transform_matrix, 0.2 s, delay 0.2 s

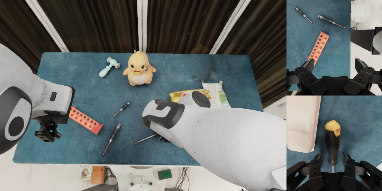R 355 -77 24, -15 31 -94, -91 -42 0, 40. L 320 253 292, -5 0 -100, -100 0 5, 85. Camera 194 -9 831, 39 2 -92, 6 -100 0
right matrix: 0.398 -0.906 -0.147 0.355 -0.852 -0.424 0.308 -0.077 -0.341 0.002 -0.940 0.024; gripper: 0.040
left matrix: 0.002 -0.999 -0.055 0.320 -1.000 -0.002 -0.002 0.253 0.002 0.055 -0.999 0.292; gripper: 0.085

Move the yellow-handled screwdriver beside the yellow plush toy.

right matrix: 0.398 -0.906 -0.146 0.357 -0.852 -0.424 0.308 -0.078 -0.341 0.002 -0.940 0.026; gripper: 0.000
